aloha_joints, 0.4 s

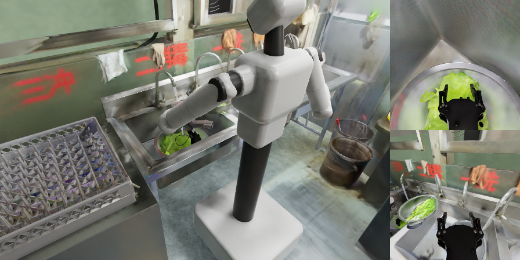R joints -19 24 59 -115 17 32 70, 367 -440 247, 89 37 -26, 39 -92 2, 70. L joints -43 24 75 -62 20 -21 -69, 332 88 -163, -30 -25 -92, -62 78 0, 70. Camera -527 719 768, 65 -46 -60, -57 -82 0
[-0.745, 0.421, 1.313, -1.073, 0.351, -0.359, -1.212, 0.99, -0.336, 0.424, 1.030, -2.013, 0.291, 0.563, 1.218, 1.00]

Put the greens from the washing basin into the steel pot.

[-0.743, 0.366, 1.327, -0.961, 0.364, -0.419, -1.183, 1.00, -0.336, 0.424, 1.030, -2.013, 0.291, 0.563, 1.218, 1.00]
